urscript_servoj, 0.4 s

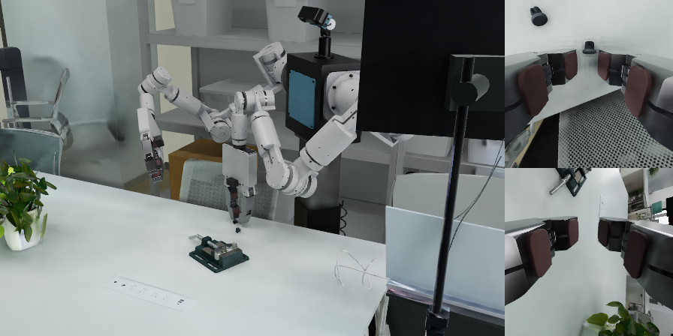R joints 149 -84 75 69 73 -93 59, 606 -86 193, 10 86 -51, 40 43 81, 38. L joints -124 -114 165 -96 -33 123 -113, 321 -2 14, 0 -1 -100, 28 -96 1, 39. Camera 903 1738 885, -32 -88 -34, -94 34 0
servoj([2.6040, -1.4605, 1.3112, 1.2061, 1.2827, -1.6157, 1.0243]) # right
rq_move(158) # right
servoj([-2.1588, -1.9982, 2.8882, -1.6799, -0.5686, 2.1423, -1.9694]) # left
rq_move(159) # left

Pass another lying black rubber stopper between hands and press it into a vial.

rq_move(159) # right
servoj([-2.1510, -1.9971, 2.8876, -1.6748, -0.5583, 2.1391, -1.9586]) # left
